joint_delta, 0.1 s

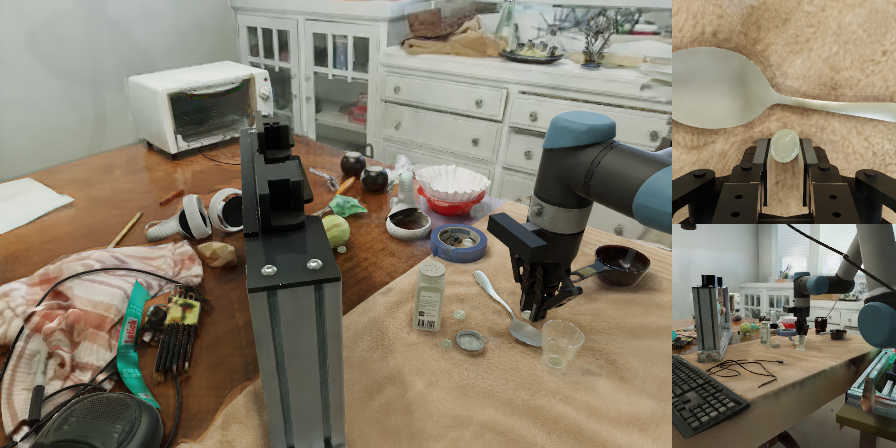R joints -196 -71 121 -141 -90 -81, 506 -4 20, 0 0 -100, 91 -42 0, 15. Camera 316 595 498, 63 -59 -51, -69 -72 -2

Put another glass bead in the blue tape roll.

R500490496514500500485
